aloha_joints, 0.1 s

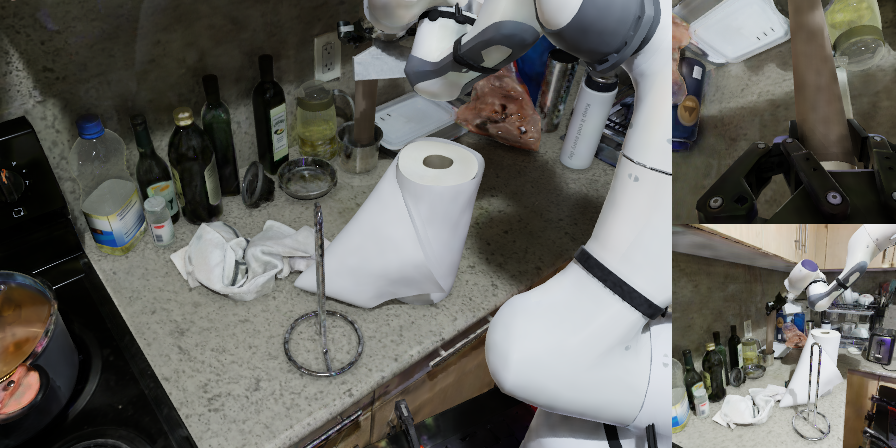R joints -39 20 27 -109 -74 170 69, 753 -133 326, 72 -23 -66, 31 95 0, 47. Camera -165 379 846, 66 -32 -69, -44 -90 0
[-0.674, 0.348, 0.463, -1.897, -1.290, 2.973, 1.201, 0.54]

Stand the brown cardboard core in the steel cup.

[-0.665, 0.506, 0.492, -1.773, -1.164, 2.899, 1.024, 0.08]
